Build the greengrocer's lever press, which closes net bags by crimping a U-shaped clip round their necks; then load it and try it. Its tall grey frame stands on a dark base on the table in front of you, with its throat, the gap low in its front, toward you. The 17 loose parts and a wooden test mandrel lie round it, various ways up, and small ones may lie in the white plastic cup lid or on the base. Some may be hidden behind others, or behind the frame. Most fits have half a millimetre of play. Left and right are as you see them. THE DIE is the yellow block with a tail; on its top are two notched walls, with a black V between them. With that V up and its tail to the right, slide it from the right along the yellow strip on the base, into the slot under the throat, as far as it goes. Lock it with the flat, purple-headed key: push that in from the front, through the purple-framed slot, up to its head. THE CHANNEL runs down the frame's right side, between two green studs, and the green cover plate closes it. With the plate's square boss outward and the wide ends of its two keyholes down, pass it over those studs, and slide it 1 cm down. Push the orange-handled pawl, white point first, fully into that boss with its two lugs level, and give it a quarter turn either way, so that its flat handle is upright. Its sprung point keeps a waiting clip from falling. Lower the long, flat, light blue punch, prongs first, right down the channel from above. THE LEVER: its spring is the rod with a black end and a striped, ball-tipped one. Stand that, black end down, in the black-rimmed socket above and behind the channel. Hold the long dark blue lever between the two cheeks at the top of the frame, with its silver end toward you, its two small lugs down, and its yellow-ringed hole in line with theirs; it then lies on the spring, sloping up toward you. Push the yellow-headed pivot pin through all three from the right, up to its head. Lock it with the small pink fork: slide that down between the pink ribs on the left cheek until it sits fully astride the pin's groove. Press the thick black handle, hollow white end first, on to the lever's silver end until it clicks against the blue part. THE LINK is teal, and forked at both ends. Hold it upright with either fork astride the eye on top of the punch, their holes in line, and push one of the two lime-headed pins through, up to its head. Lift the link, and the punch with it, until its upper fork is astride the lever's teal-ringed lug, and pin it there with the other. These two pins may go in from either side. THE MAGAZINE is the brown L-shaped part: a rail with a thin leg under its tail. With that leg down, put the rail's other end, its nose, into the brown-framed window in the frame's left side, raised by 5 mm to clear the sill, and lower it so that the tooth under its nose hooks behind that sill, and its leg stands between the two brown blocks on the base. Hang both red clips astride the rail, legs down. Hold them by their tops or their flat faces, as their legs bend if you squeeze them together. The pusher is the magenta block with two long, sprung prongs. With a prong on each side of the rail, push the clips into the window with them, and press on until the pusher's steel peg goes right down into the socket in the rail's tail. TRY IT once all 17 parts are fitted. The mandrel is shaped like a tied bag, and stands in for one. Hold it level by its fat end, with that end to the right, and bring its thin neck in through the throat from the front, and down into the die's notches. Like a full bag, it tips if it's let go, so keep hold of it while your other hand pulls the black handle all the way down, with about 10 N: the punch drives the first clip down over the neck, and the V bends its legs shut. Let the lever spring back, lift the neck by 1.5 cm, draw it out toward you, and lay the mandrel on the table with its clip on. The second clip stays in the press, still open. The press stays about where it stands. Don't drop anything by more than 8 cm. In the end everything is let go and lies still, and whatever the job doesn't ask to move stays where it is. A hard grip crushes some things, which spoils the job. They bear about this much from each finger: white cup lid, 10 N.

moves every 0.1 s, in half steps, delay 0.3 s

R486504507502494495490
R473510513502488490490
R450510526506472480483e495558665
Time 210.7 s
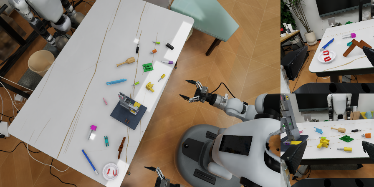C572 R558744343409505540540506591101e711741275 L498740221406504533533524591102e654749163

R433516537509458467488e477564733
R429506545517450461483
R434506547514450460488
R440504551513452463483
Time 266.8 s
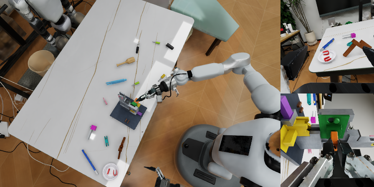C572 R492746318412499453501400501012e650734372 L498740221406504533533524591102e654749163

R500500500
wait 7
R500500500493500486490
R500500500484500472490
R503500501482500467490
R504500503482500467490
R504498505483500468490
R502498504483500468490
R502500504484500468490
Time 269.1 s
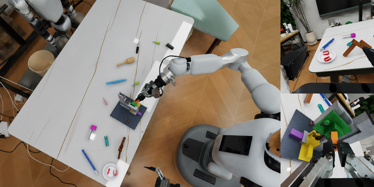C572 R492748318427539444435435540012e639728375 L498740221406504533533524591102e654749163

R498500505482500467490
R496500502480502467490
R496500502480502467490
R496500502480500467490
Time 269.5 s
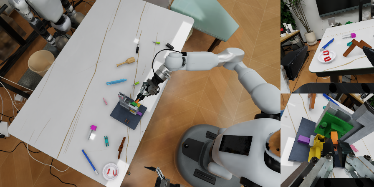C572 R492748318436547439423456546012e632727375 L498740221406504533533524591102e654749163

R497500504479500466490
R498500505479502466490
R498500505482502467490
R498500505489502481490
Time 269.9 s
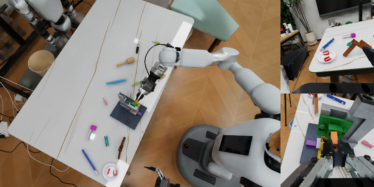C572 R493748317450552431415486551012e623724374 L498740221406504533533524591102e654749163

R498500505496502495490
R500500504
R500500504
R500500500
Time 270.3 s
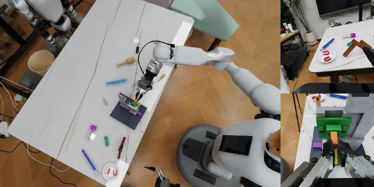C572 R493748317455552427415500552012e618723373 L498740221406504533533524591102e654749163

hold
hold
hold
hold
hold
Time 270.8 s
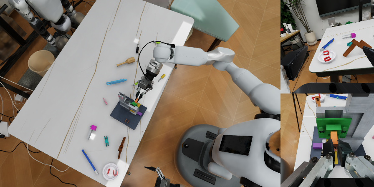C572 R493748317455552428415499552012e618723373 L498740221406504533533524591102e654749163

hold
hold
R500500500500500500514
R500500500500500500509
R500500500500500500507
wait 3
R508492512
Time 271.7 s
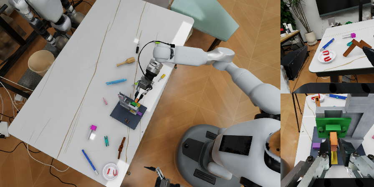C572 R493748317455552428415499553020e619723373 L498740221406504533533524591102e654749163

R516484524
R514478557500510500500
R510476580500522500500
R490506605501538497500
R475534614501548497500e557504513
R481550618498554496505e564510509
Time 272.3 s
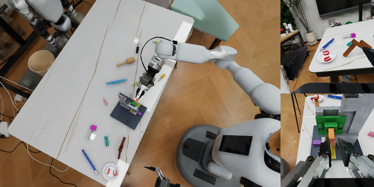C572 R494745330447552433421500562020e625722375 L498740221406504533533524591102e654749163

R492552622500556496505
R494552603500556496506
R492548584499558498500
R477546540499544498505
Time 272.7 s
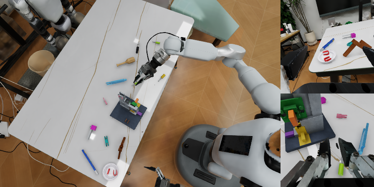C572 R489754356426554459453502588024e636725376 L498740221406504533533524591102e654749163

R462542505499528498500e484526485
R464524484498512501500e476502496
R478518495
R488506503
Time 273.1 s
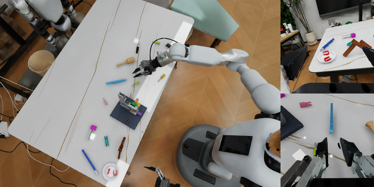C572 R484763365418554481479503598029e640730374 L498740221406504533533524591102e654749163

R496504502
hold
hold
R487510500502498499500
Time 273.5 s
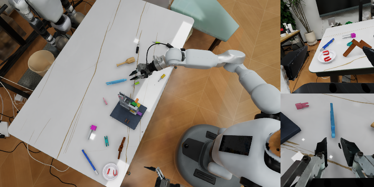C572 R482765364418554482480503598030e637731374 L498740221406504533533524591102e654749163

R471518496504498500500
R467522491
R468524493e470488501
R476518501e474480506
R482514504
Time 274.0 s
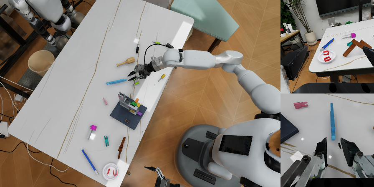C572 R477767363418554482479501598030e634731373 L498740221406504533533524591102e654749163

R491508504502500499471
R496504500500498500471
R499500503500500500481
R501500502500500500493
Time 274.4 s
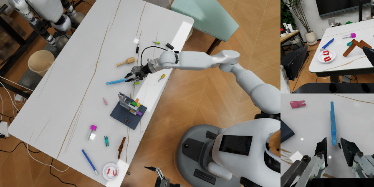C572 R473770362418555482479501598020e630730373 L498740221406504533533524591102e654749163

R500500500500500500493
R500500500500500500493
hold
hold
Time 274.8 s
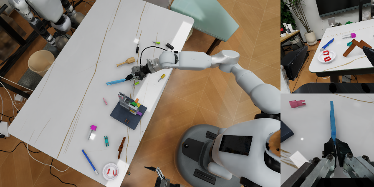C572 R473770362418555482479501598008e629729373 L498740221406504533533524591102e654749163

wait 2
R500482500
R500466500
R496424497511490499493
R496394497519482498493e479426530
R491366486530472499493e465402533
R492366475538464495493
R490366460542458495493
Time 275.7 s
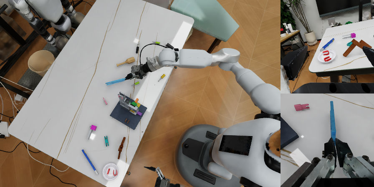C572 R473755361421558480469492595008e625719376 L498740221406504533533524591102e654749163

R487368455546456494493
R489374445548454493493
R490374443550452494493
R496382442552450493493
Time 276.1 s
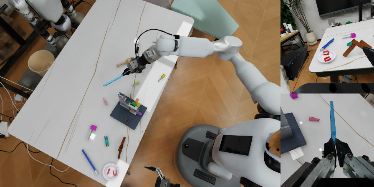C572 R472729351432569476441467574008e614697378 L498740221406504533533524591102e654749163

R501386437552450493493
R505398437554450492493
R509406440554450492493
R513418440554450492493e465390432
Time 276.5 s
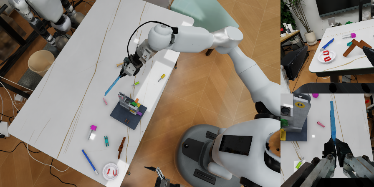C572 R472708339443580480420452536008e602676372 L498740221406504533533524591102e654749163

R519426442552450493493e478394431
R527442445554450492493
R529456446555450494493
R534482450554448492493
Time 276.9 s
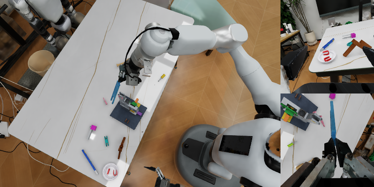C572 R476690324454589496414455476008e593652357 L498740221406504533533524591102e654749163

R539500452554448492493e516430455
R540538463554450492493
R540566468551450491493
R530586479538462491493
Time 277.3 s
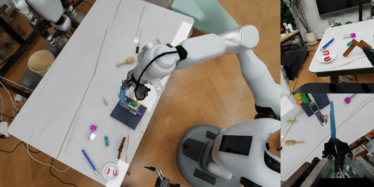C572 R482687315457589512427474437008e592641349 L498740221406504533533524591102e654749163

R518582487524474495493e510480489
R510564497512488497493e515472484
R508538503505498497493
R502516499
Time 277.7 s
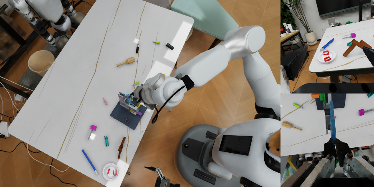C572 R487703311456586525447498415008e594636346 L498740221406504533533524591102e654749163

R500506500
hold
hold
R501502502
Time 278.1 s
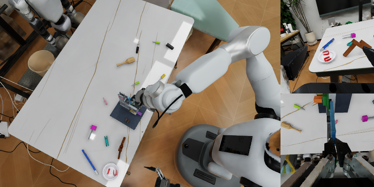C572 R488706311456586526448499415008e595634344 L498740221406504533533524591102e654749163

R502506504500498500493
R502510504e514480491
R503512507e514476489
R503506505
R500508500
R502508499
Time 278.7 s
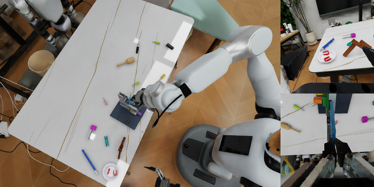C572 R488708312456586526448499414008e596632344 L498740221406504533533524591102e654749163

R503510501e509486491
R504510500e510482489
R506506499
R504506494
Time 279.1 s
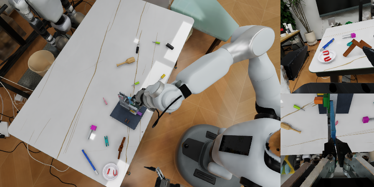C572 R488710312456586525449499414008e597631343 L498740221406504533533524591102e654749163

R501508493
R496508495
R495510498
R494510501
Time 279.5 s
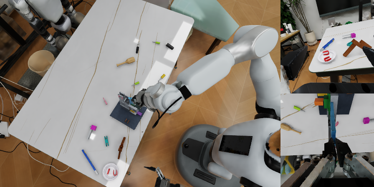C572 R489711311456586526448499414008e597630342 L498740221406504533533524591102e654749163

R497508504
R501506502e505494497
R504506498e505492497
hold
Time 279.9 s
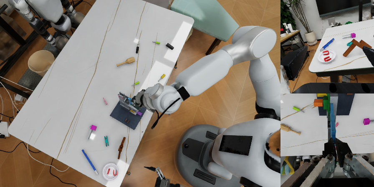C572 R488713312456586526449500414008e597630342 L498740221406504533533524591102e654749163

R501504497
R501506497
R501508497
R500500500
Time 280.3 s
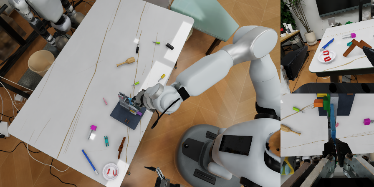C572 R488714312456586526448499414008e597629341 L498740221406504533533524591102e654749163

R500500500
hold
hold
hold
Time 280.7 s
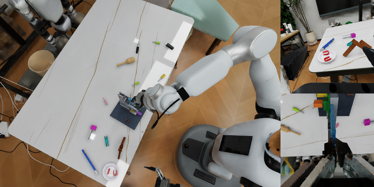C572 R488714312456586526449499414008e597630341 L498740221406504533533524591102e654749163

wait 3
R500506500500500500508
R500512500
R500514500
R500514500
R502520499
R500500500
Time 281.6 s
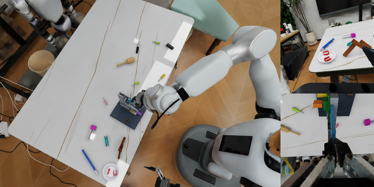C572 R488715312456586526448499414008e597630341 L498740221406504533533524591102e654749163

R500500500500500500500
hold
hold
hold
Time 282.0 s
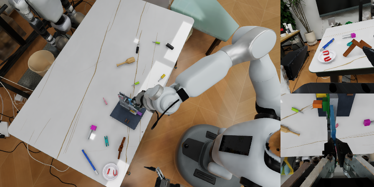C572 R488716312456586526448499414008e596630341 L498740221406504533533524591102e654749163

hold
R498504501
R498506501
R501508502
R503508501
R504506500
